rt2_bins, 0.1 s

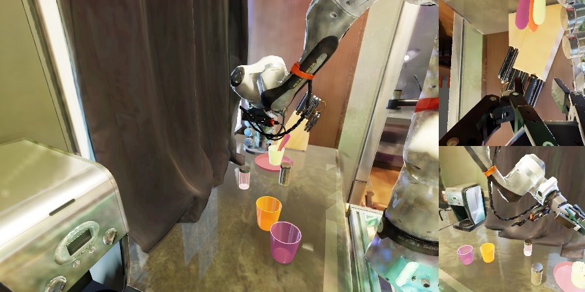R 397 -412 267, -30 -80 -52, 93 -36 1, 40. Camera 235 544 502, 40 -83 -38, -90 -43 -1

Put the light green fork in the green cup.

0 128 128 128 128 128 128 141
